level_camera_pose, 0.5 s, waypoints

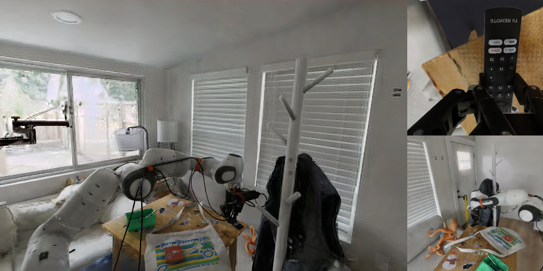R 166 572 974, 2 100 2, -88 2 -47, 38. Camera 629, 0 14 99, 100 -4 0
R541643494502600502412502453038

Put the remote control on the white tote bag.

R531641485500600501412500453000
